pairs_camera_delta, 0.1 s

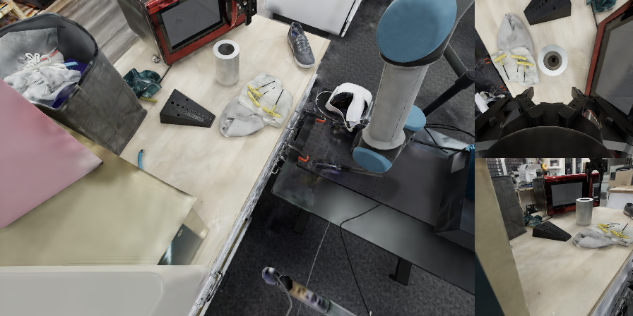R 4 -491 813, 0 40 91, -69 -66 30, 85. Camera 798, 0 -40 -92

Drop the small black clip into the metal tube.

done
